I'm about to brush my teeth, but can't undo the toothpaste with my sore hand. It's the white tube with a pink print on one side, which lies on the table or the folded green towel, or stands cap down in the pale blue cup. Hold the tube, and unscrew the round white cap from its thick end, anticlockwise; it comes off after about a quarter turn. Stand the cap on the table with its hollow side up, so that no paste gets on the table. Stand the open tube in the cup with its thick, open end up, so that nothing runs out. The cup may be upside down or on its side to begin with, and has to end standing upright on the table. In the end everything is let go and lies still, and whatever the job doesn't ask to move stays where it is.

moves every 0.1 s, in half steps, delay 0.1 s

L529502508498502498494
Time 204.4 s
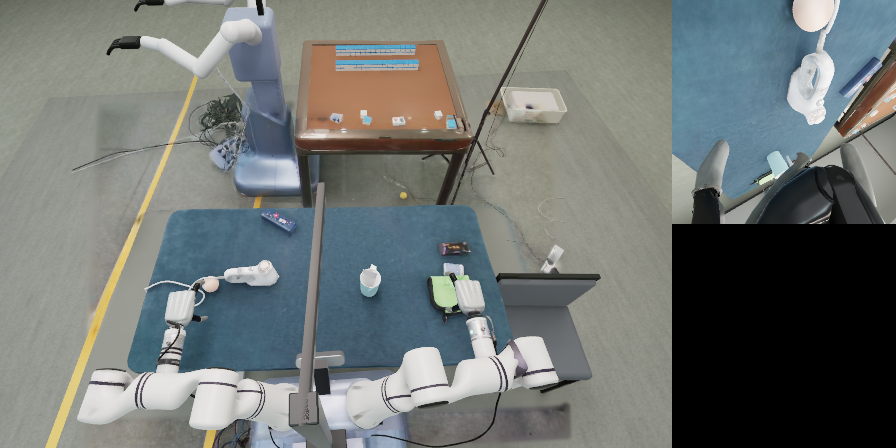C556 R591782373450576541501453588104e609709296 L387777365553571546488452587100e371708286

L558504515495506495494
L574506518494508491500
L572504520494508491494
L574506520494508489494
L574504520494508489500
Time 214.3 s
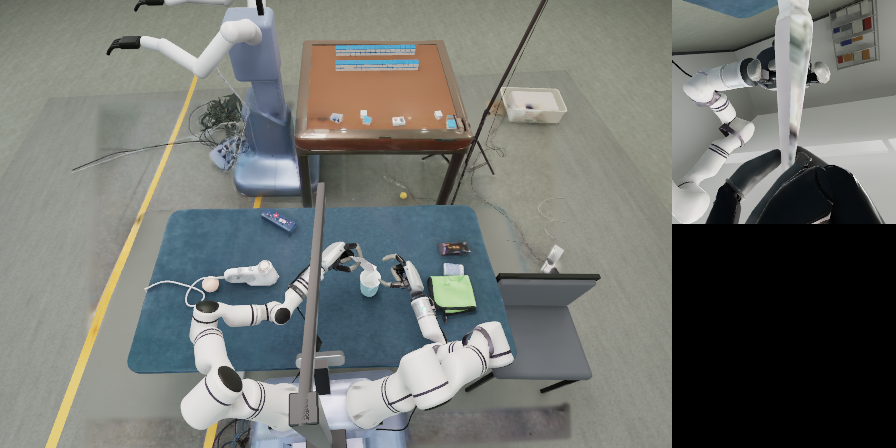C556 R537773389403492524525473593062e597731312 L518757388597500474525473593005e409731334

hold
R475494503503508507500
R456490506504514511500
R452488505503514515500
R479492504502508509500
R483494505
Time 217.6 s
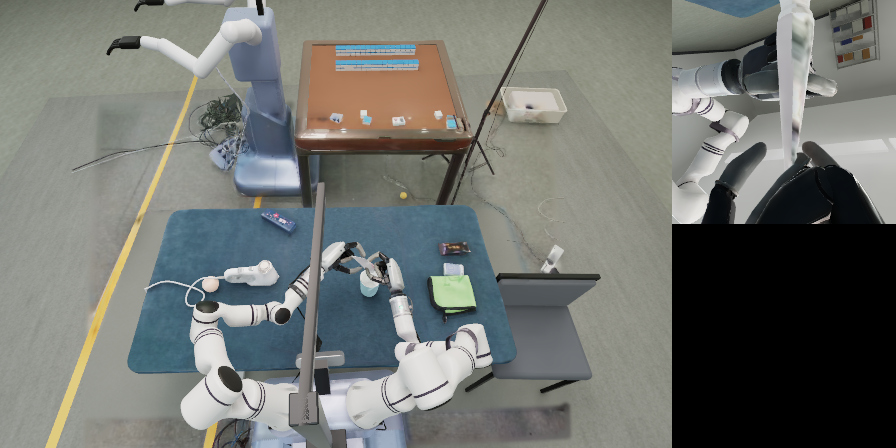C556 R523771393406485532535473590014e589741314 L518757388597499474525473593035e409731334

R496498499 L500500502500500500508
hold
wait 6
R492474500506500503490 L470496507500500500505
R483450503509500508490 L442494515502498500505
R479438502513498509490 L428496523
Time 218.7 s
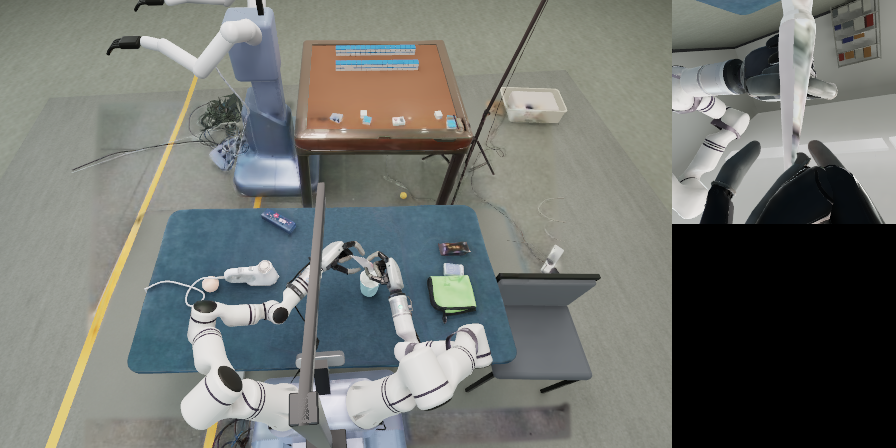C556 R521768393407483531535471589014e589741315 L515756389596498474525473593043e407730333

R477430504516498511490 L437472521510486502505
R475418505522500514490 L443446522520476504505
R471412505525500517490 L458428518519472497505
R471412503525500519490 L468430516519470497505
R473418505525500517490 L478436510519472496505
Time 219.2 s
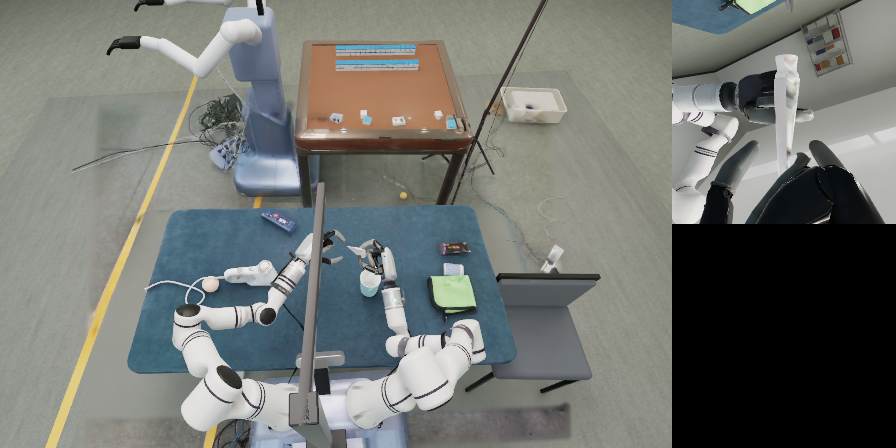C556 R515748394409467526538460583014e586742318 L501746395599505491510461591045e400728330

R475420505525500517490 L480438510519472496505
R475422503525500517490 L482442511519470496505
R475422503527500519490 L484440509519472496505
R473422505527500519490 L487442506519474496505
R473422505525500517490 L486440508521472496505
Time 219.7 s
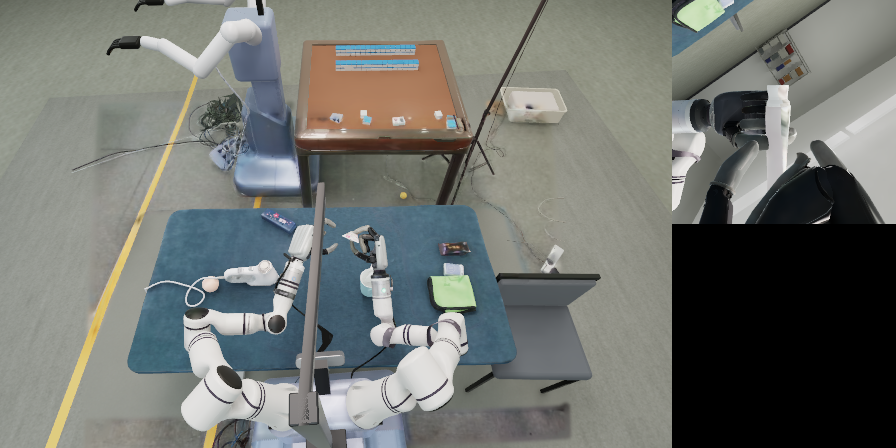C556 R509727396416448516546449573014e576745324 L496731398598503518487444582048e405734330

R473418503525500517490 L486440508521472498505
R473416503525500517490 L486438510521474498500
R471414505525500517490 L482436511521472498500
R473414505524500515490 L482434511521472498500
R473414505520500514490 L479424512521472498500
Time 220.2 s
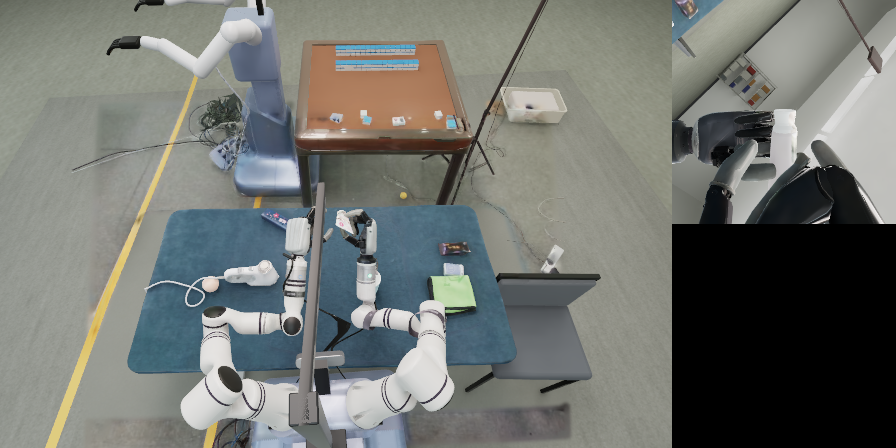C556 R502706397425434502554441560014e564744333 L491715401590498543468430564049e415737332

R473414503518500514490 L477416516521472498500
R483450503511500508490e468476527 L486448508513486498500e524480521
R496486501e490486512 L498484500e506486511
R502504502
R498502500
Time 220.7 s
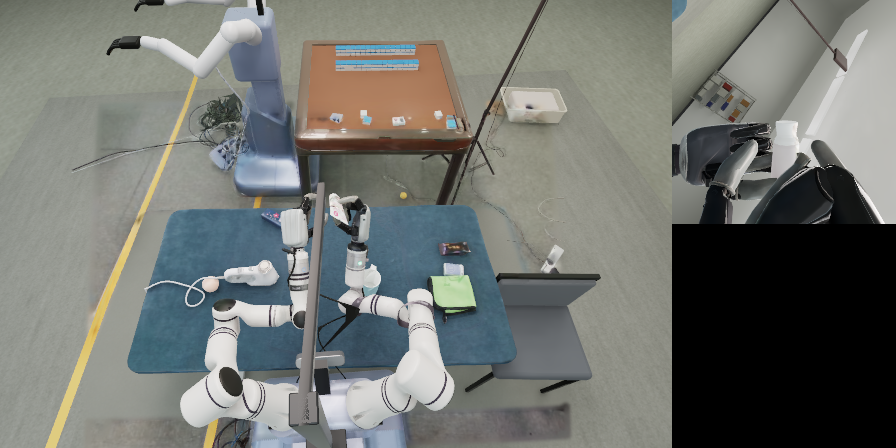C556 R498693397430429495558439554014e555740339 L487703404583492554460424550049e422735336

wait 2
L514498511502498500500
L525496519
L529498520
L516498511
L512500510500498502500e514484511
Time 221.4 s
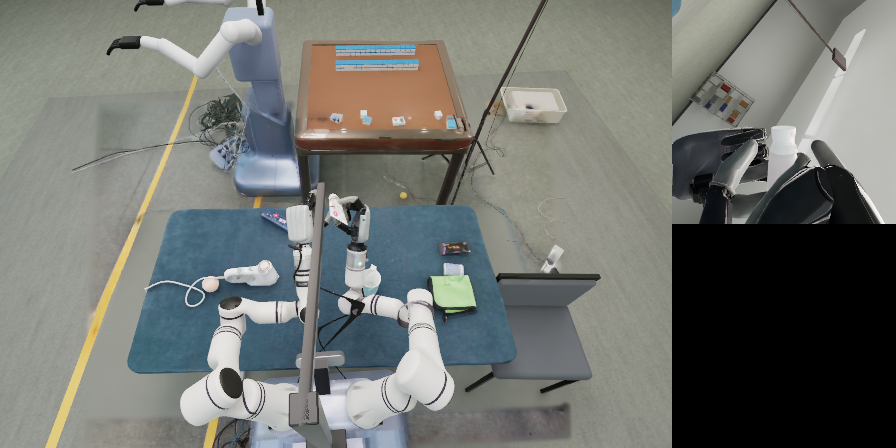C556 R498693397429429495558439554014e555740339 L491702407583491555459423549049e427734338

L512500512e516482511
L512496510
L510496510
L512498510
L513500509500500502500
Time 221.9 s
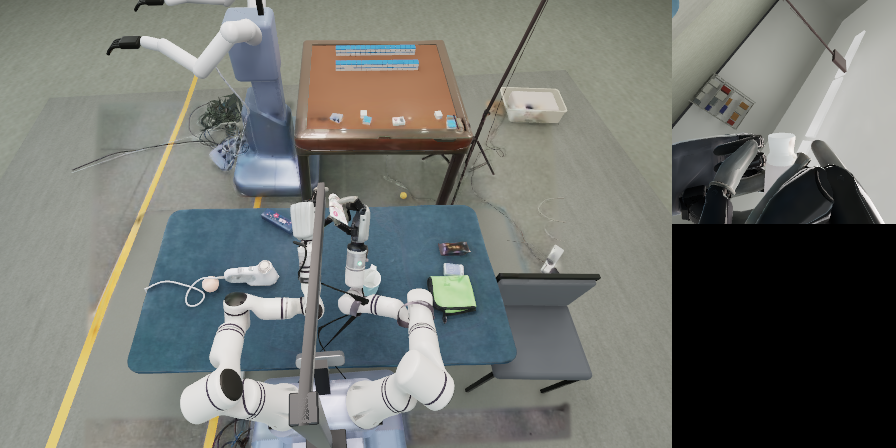C556 R498693397429429495558439554014e555740339 L494701409583492556459423549049e430731340

L511500508
L505500505500498500460e509488506
L502500502500498500460e507490505
L500498500502500500480
L500498502502500500489
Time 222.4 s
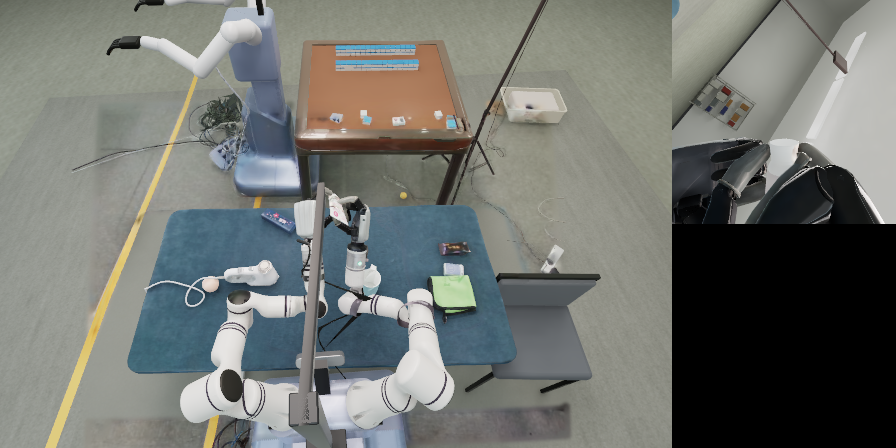C556 R498693397430429495558439554014e555739339 L496701410582493556460423549023e432730340

L498498502502500500489
L498498500500500500489
hold
hold
hold
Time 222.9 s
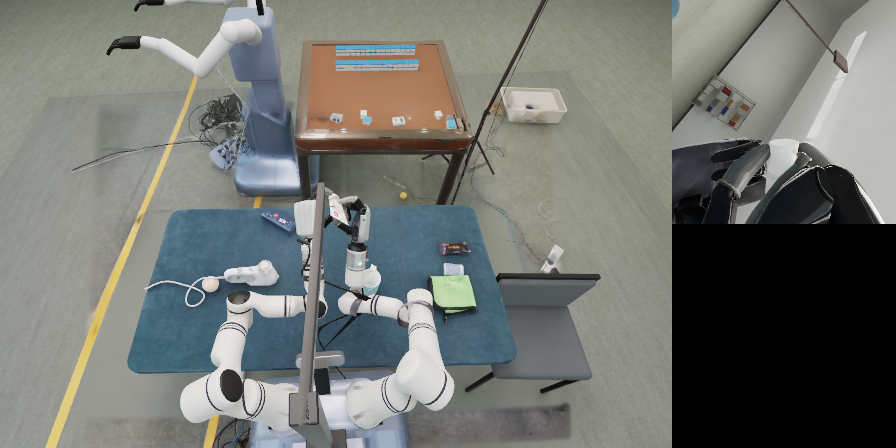C556 R498693397430429495558439554014e557739339 L496701410583493556460423549023e430729341

hold
R500502502502492488490 L500502500497508514490
R500502500505484476490 L500504498495518526490
R502502500504482470490 L500504498494524531490
R502502500505480472490 L500502498494524531490
R502502502505480472490 L500502500494522531490
R500502502506482471490 L500504500494522533490
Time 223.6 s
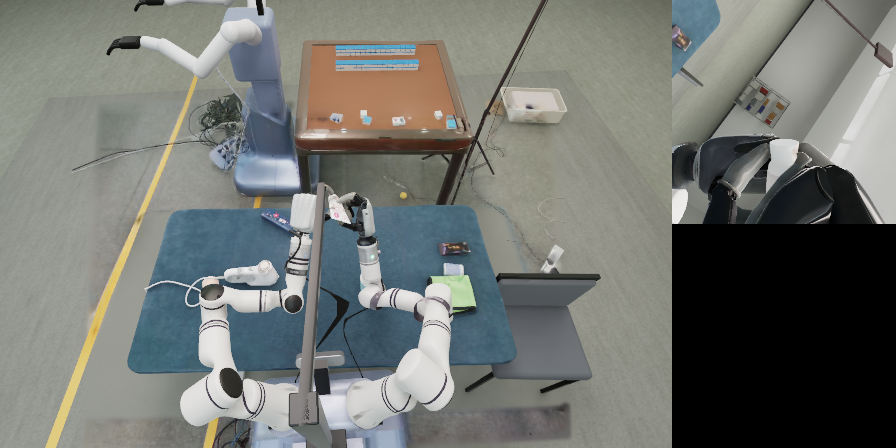C556 R498693397419444481536428559014e569731340 L496701410590513542486419557023e415719341

R502502500506482471490 L500502500494522533490
R502502500506482471490 L500504500494522533490
R500502502508482471490 L498504500494522533490
R500502502508482471490 L498504500494522533490
R500502502508484471490 L498504502496522534490
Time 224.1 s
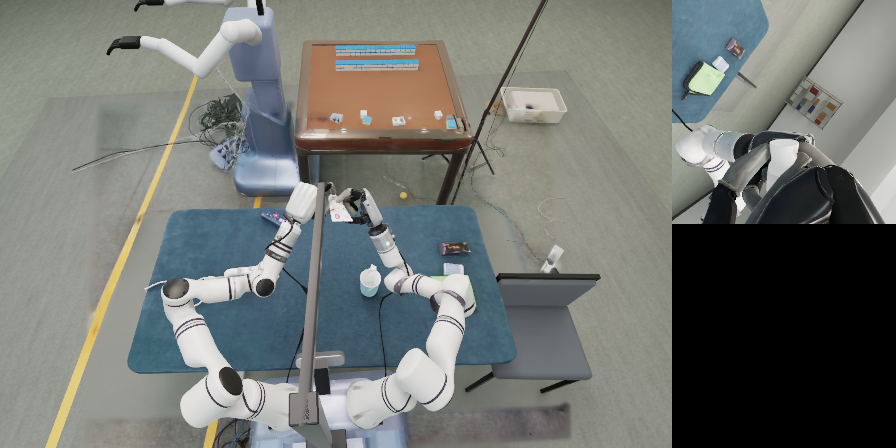C556 R498693397414466463507420559014e578718341 L496702410589540522520423561023e400700336

R500502502508484471490 L498504502496522534490
R500500502508482471490 L495504503496520534490
R500500502508482469490 L495502503496520534490
R500500502506492481490 L497504504498512522490
R501502504503500493490 L497504504502502511490
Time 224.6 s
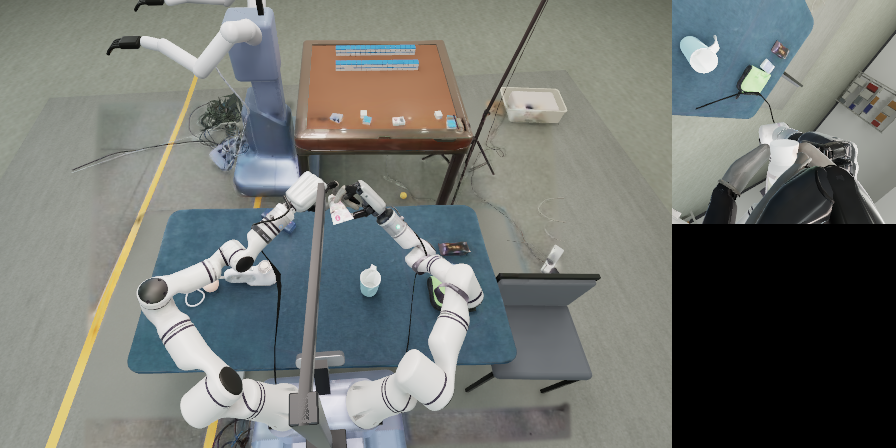C556 R498693397416488448478419554014e579707342 L496702410578562503550435558023e395687331

R503502505
R503500505
R504498503
R504500503
R504500503
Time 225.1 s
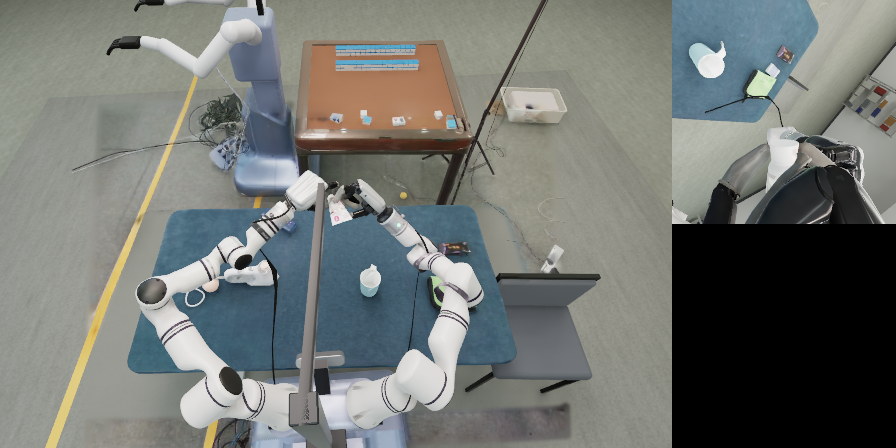C556 R498693397416491447476419553014e578706342 L496702410576565503552436557023e395686330

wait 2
L504500503
L505500505
L502504509
L500508510
L498508510
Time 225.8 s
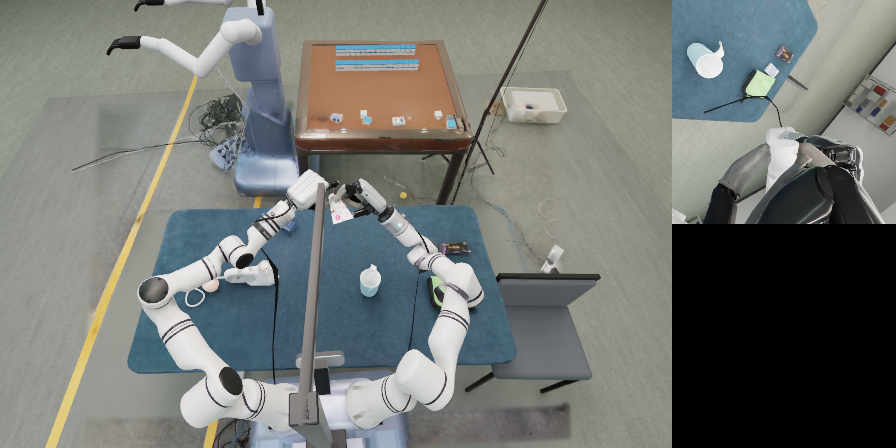C556 R499693398415490448477419554014e579706342 L496703411577564503552436557023e396687331

R496498497 L498508512
R496498497 L498510512
L496510509
L496510509
L495510513
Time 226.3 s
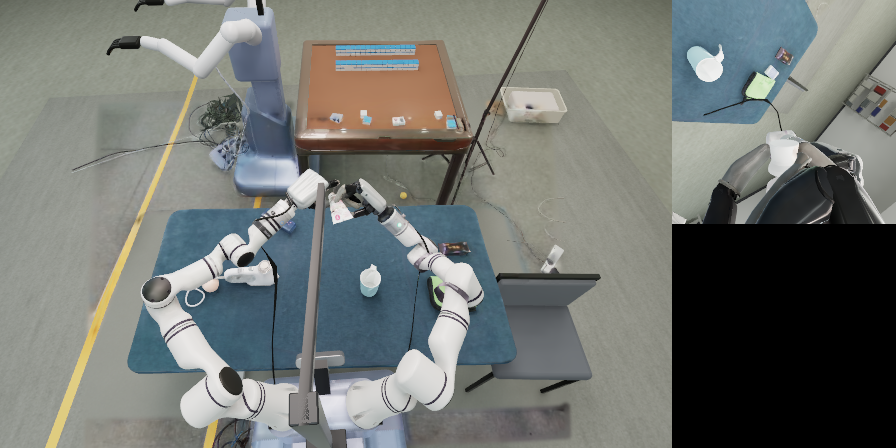C556 R498693398415490448476419554014e579706342 L496704413577564503552436557023e396689332

L496510511
L497506506
L500504502
L500504502
L500504502
L498502502
L500502502
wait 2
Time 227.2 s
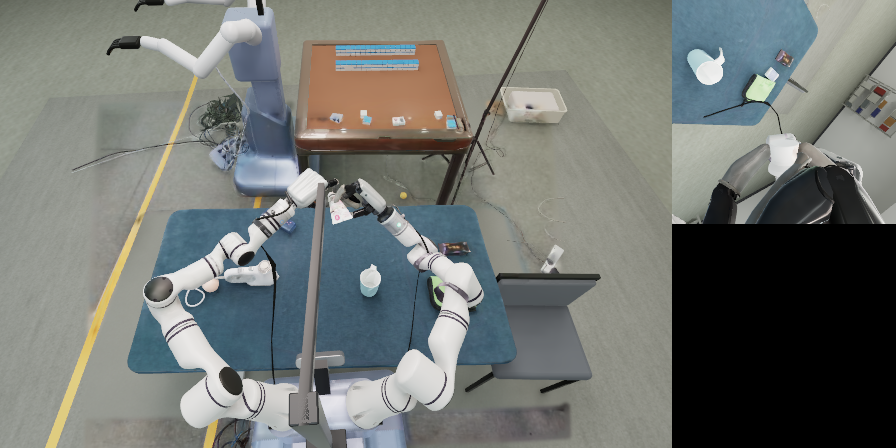C556 R498693397415490448476419553014e579706342 L496705415577564503552436557023e397691333

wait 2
R510524500512506492490 L494528511498500500490
R520548500522512482490 L488554522496500499490
R518538503513510486490 L488546518
R516532503513508486490 L491544496496498501490
R518538501522510482490 L492552480492498500490
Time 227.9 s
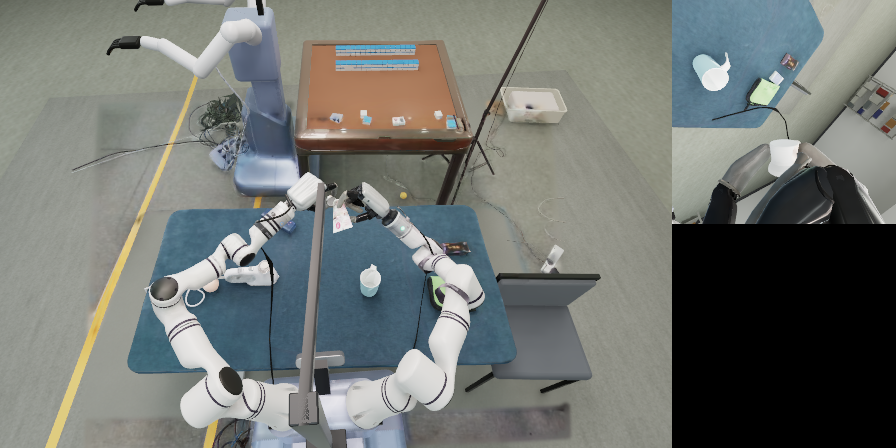C556 R500699397412504452472416546014e580707342 L494713417576565502552438558023e397695334

R518532503515510487490 L491550482490498500490
R514530503515510487490 L492548478490498498490
R516536503520512481490 L493556472488498498490
R516528503515510485490 L494550477488500500490
R516528503515510485490 L492546478488500500490
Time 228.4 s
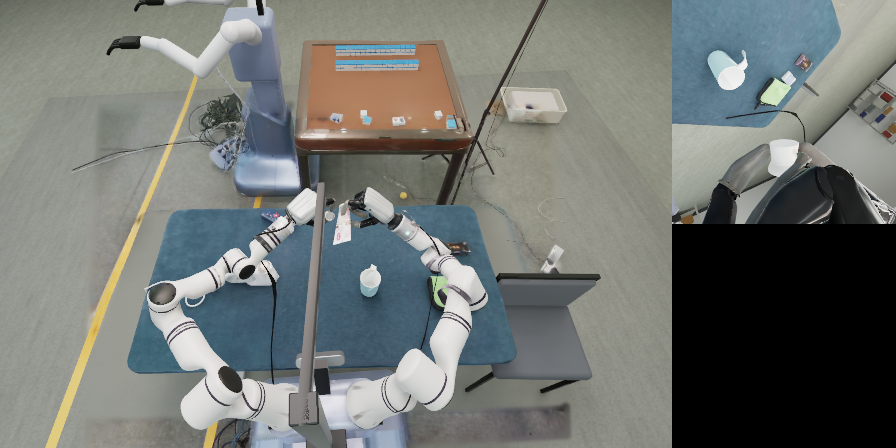C556 R504707397410523463463413534014e581707341 L492727412576565498552443564023e394700332

R516532501520512481490 L491556474488498500490
R514526501513508486490 L492550478490498500490
R514524501515508487490 L494548477488498500490
R516532501522512482490 L493554474486496499490
R514526501513510486490 L494548477486498499490
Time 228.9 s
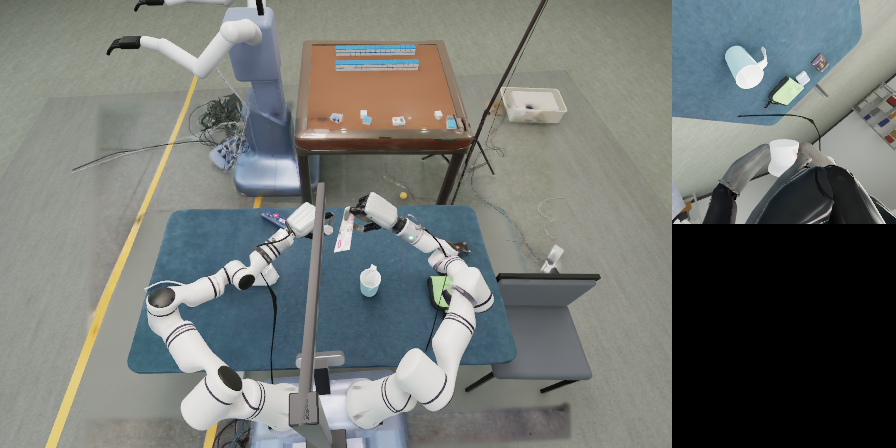C556 R506714398412541477454414523014e584705339 L491739406575566493551450569023e393704331

R512524500513510486490 L492546478488498500490
R514530501520512481490 L491556474486498499490
R512524500513508484490 L492548476488498500490
R514524501513508484490 L494546478488496500490
R516530503520512481490 L493554474484496499490
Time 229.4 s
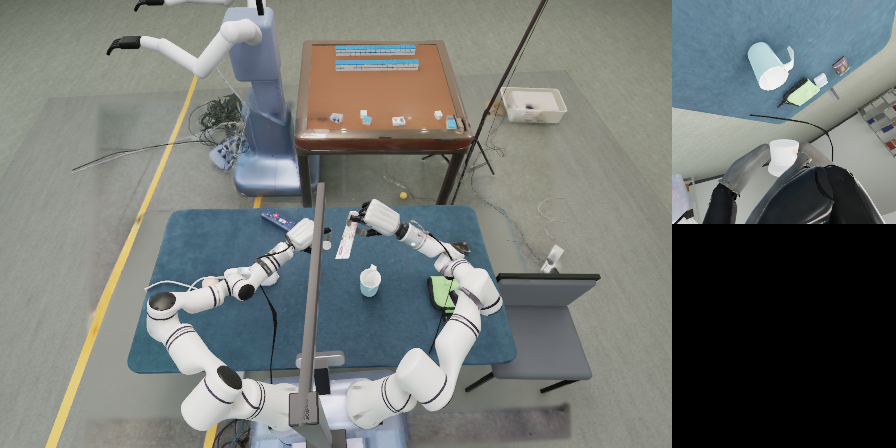C556 R509720398417555491444418514014e587703336 L489752401574566487551458575023e391708329

R512526500513510486490 L494548477486498499490
R512524500513510486490 L492546478488498500490
R516528501520512481490 L491556474485498501490
R512524500513510486490 L492548476487498502490
R512524500513510486490 L494546477488498500490
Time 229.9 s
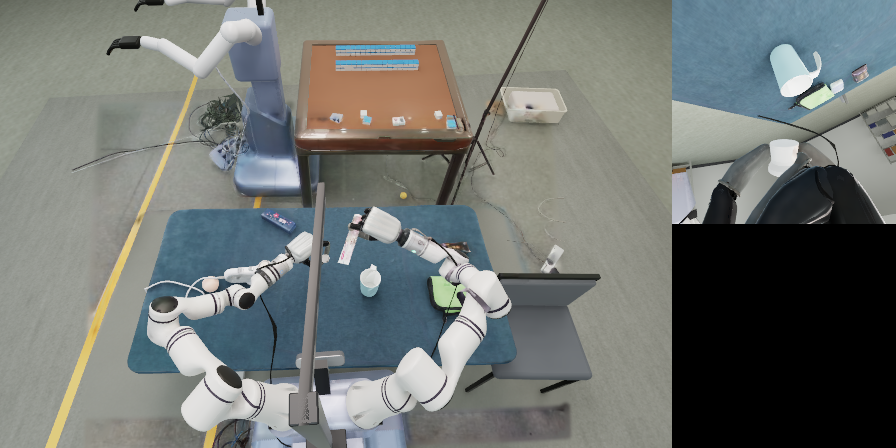C556 R511726398426566509434425506014e591700333 L487765395574565481550468581023e391712328

R516528501520512481490 L493556474486496499490
R513524498513508486490 L492550478487496502490
R513524498513510486490 L494546480488496500490
R516528503520512481490 L492554476486496499490
R512522500513508486490 L492548478487498502490
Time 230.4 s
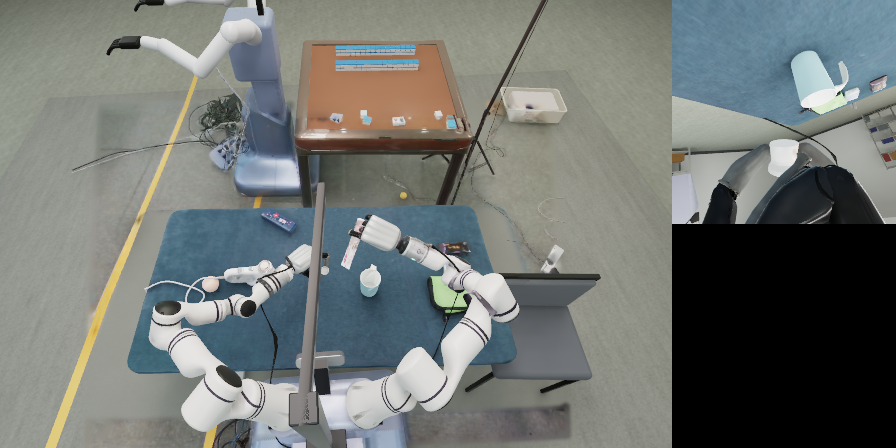C556 R514732398437573527425434501014e593698330 L486777389574563475548477585023e391716327

R512522500515510487490 L492548478487498502490
R514528501520512481490 L490558476486496499490
R513524498513510486490 L492550478488498500490
R512522500513510486490 L492548478490498500490e505518497
R514526501519512483490 L490556476489496502490
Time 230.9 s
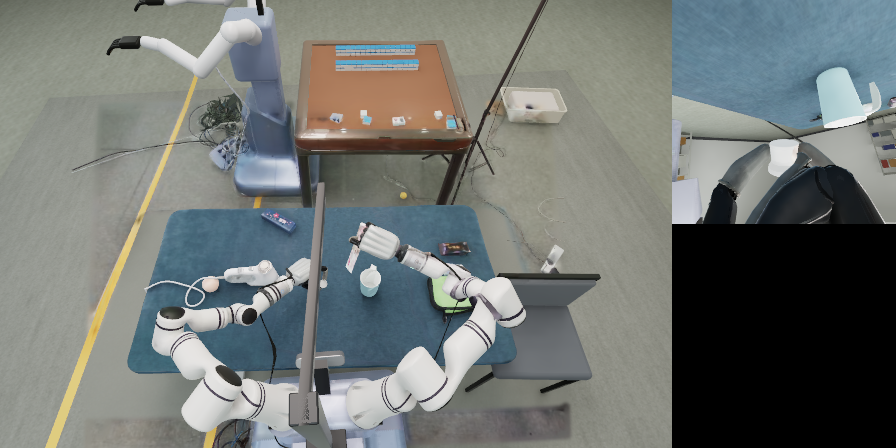C556 R516738398450575544416445498014e596697327 L484790383574560470547486587023e391722325

R512522500513510486490 L492548478491498502490
R511526498513510486490 L494546480492498500490
R514528501519512483490 L490558478490498500490
R512526500512510488490 L492550478490498500490
R510526500512510488490 L493550482491498502490
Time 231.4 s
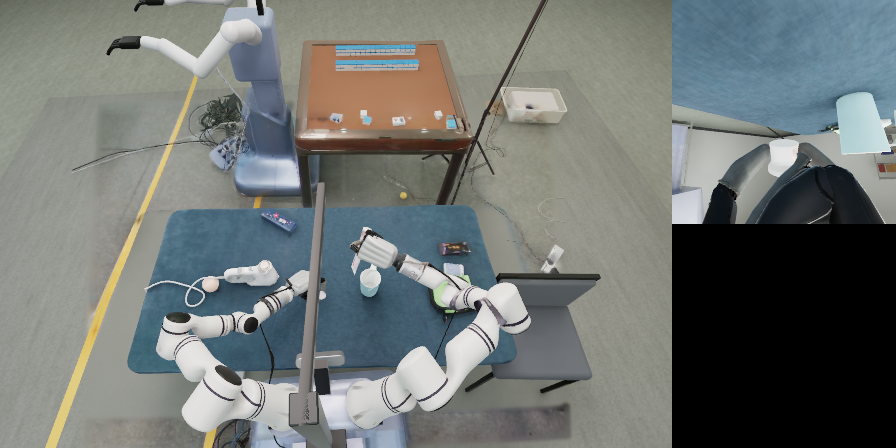C556 R519744398466572560409458498014e598699324 L483803377574558466546494589023e393728324

R514530501519512483490 L494560480492498500490
R513528498512508488490 L494552480494498501490
R511528498512508488490 L496554489
R514532501520512481490 L498562498498498500490
R511530498510510488490 L499552496
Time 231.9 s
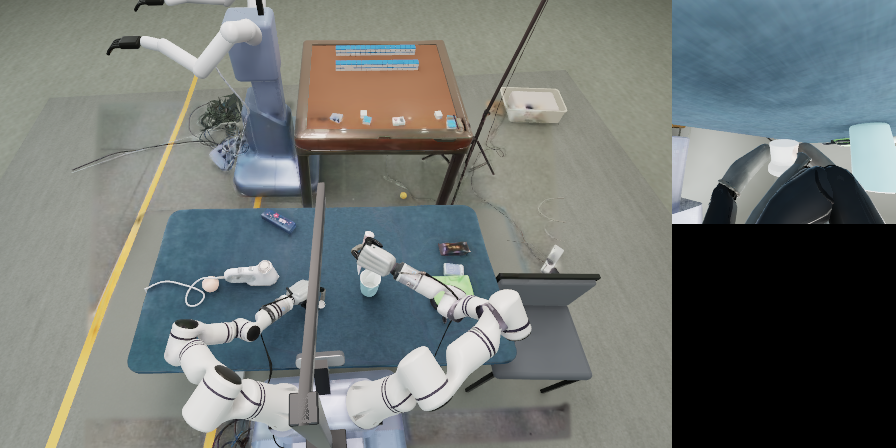C556 R521750398481564574404471500014e600704321 L482816374574556464544499590023e396735322

R513532498512510488490 L500522498
R518538501524514482490
R519554497523516478490
R516550499520514481490
R513536498512508490490
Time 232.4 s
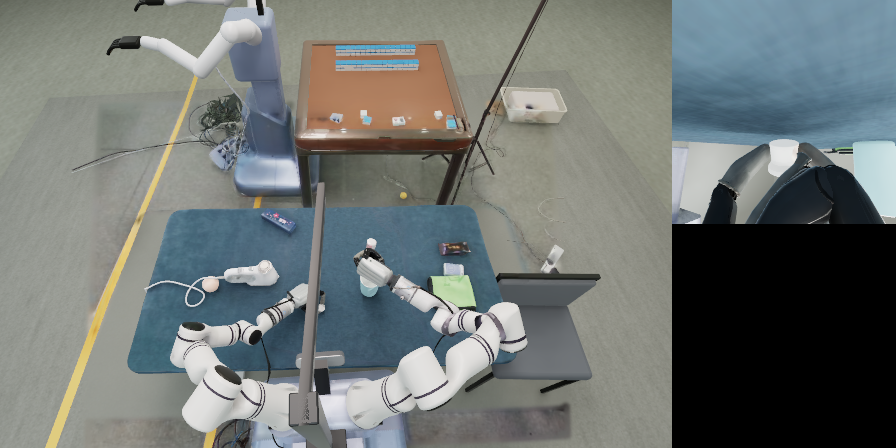C556 R525759398500550587401487507014e601714317 L481821373574557464544500590023e399738321

R508530500507506493490
R508528500505504493490
R506528499503504494490e494518501
R506524499505504497490
R504520499502502498490
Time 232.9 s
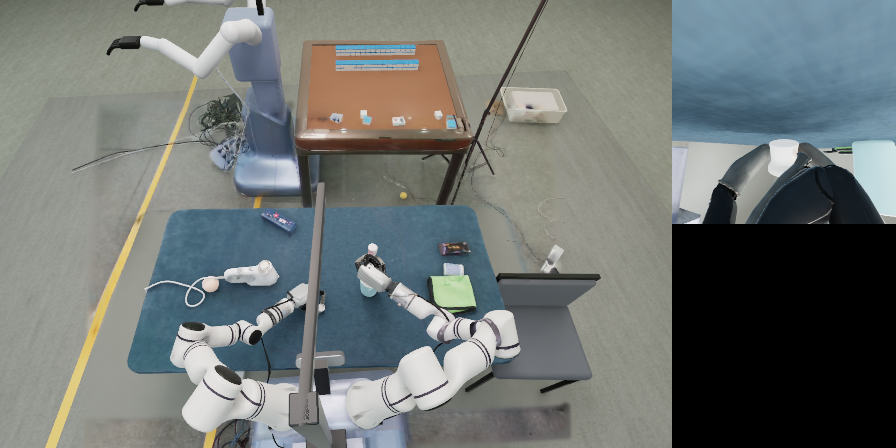C556 R527766399507543590401492511014e600722316 L481821373574557464544500590023e399738321

R504518499503502496490
R504518499
R505520497503502496490
R505516497
R503510496
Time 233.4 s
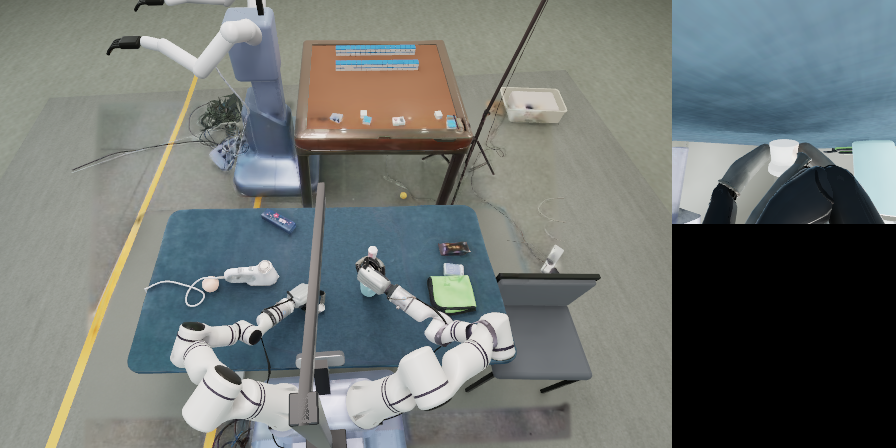C556 R527770399509540591401494512014e599725316 L481821373574557464544500590023e399738321

R502504498
R502504498
R502504498
R502504498
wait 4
L500506500
L500512500
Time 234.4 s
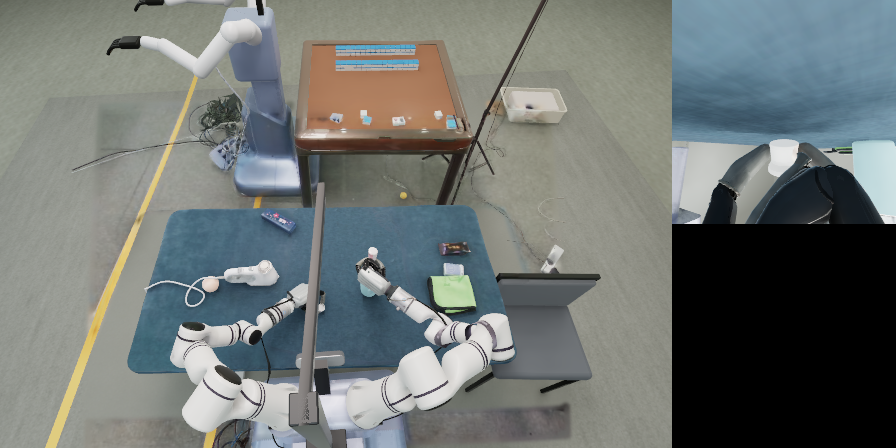C556 R527771398509540591401495513014e598726315 L481821373574557464544500590023e399738321

L500514500
L502514500
L500516498
L500500500500500500490
L500500500
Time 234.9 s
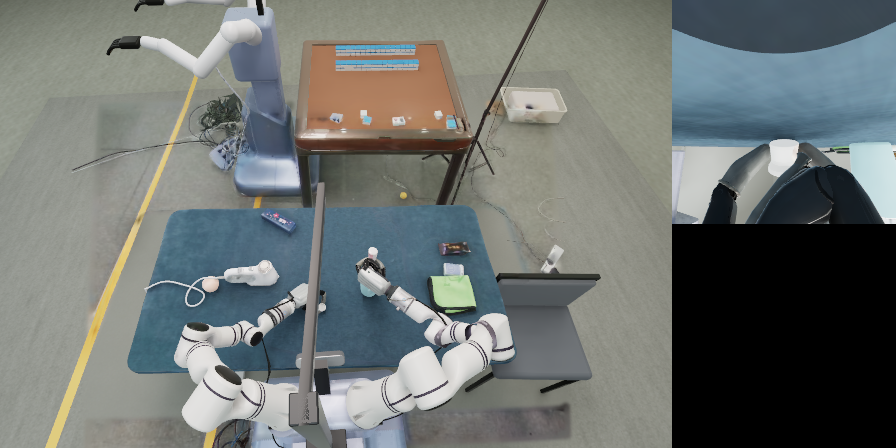C556 R527771398509540591401495513014e598726315 L482823374575556465544498590023e401740322

hold
hold
hold
hold
R502516500 L498502500500500500539
R502534498 L498502500500500500539
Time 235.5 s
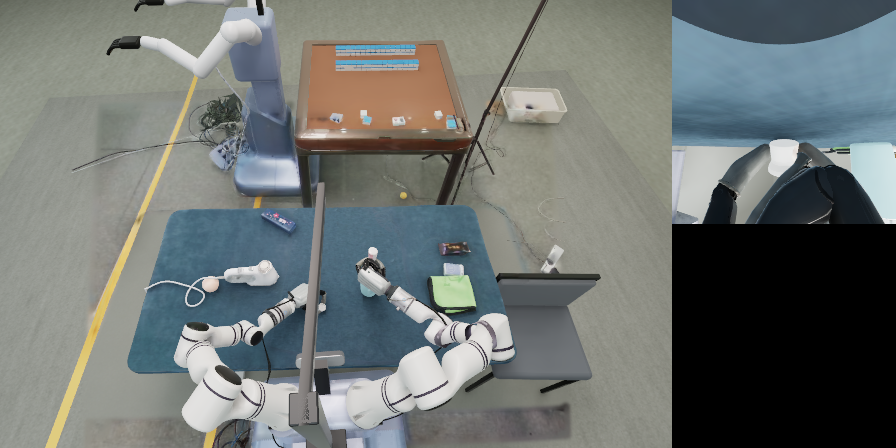C556 R528771398509540591401495513014e598727316 L482823374575556464544498590027e401740322

R500544498 L500500500500500500522
R498544500498500498490 L502500500500500498506
R499558496495500495490 L502500498
R500570492493498495490
R500580490489498492490
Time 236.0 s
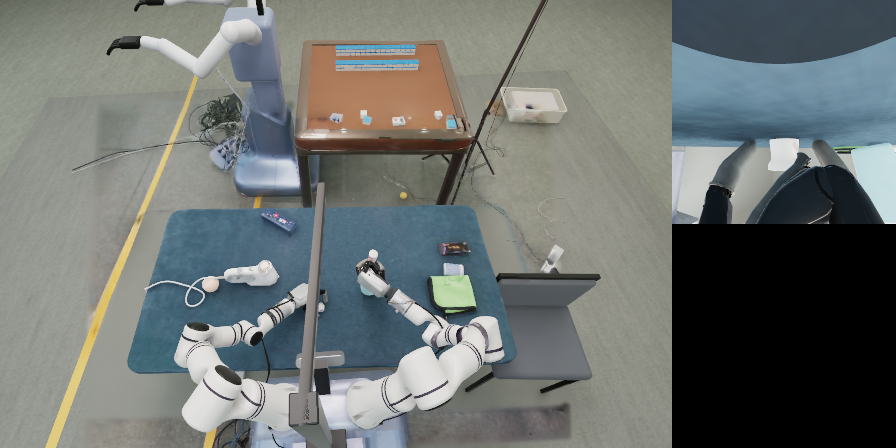C556 R528779399509538592401494513014e594733316 L482823374575556465544498590051e401739322

R498544500
R496532501 L483476505
R498528500 L463454511
R496524501 L449442523
R496516501 L462462515
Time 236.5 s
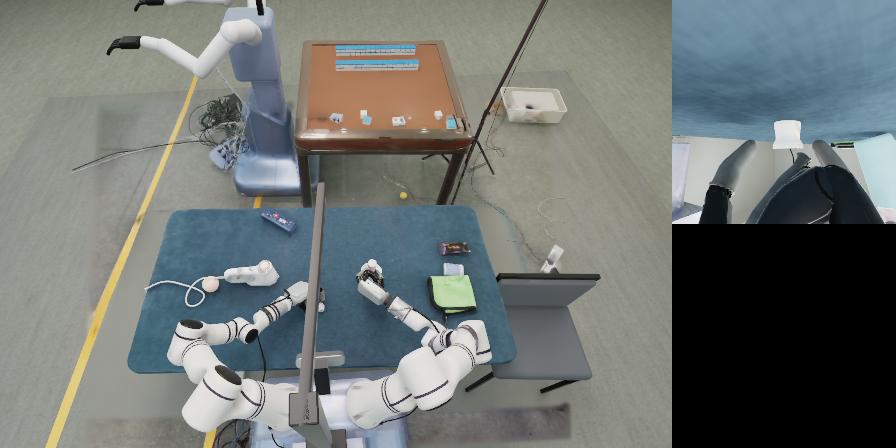C556 R528791398510541591401496512014e589740316 L478817375575555464545498590051e397735322

R496516499 L464460509
R498520502 L458450504
R498524502 L451444509
R498516500 L464462507
R498506500 L469468504
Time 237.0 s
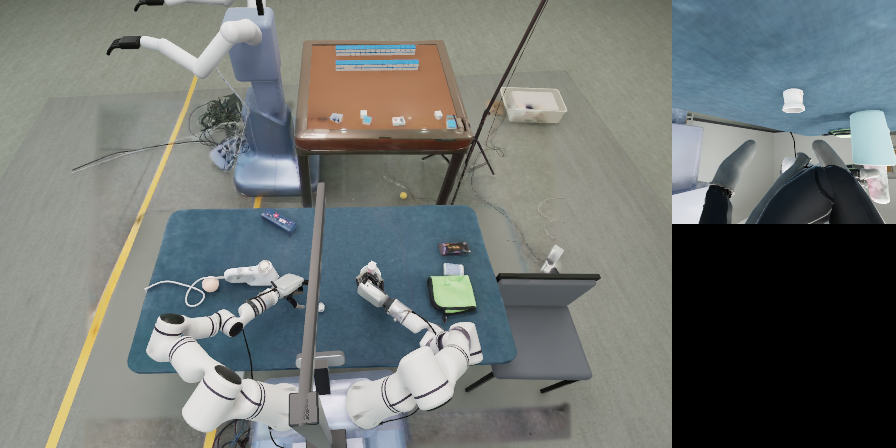C556 R528796398510541591401496512014e585744316 L469806377575555464544498590051e389723322

L473468503
R498498502 L473472505
R496498501 L477476504
L482480501
L485484501
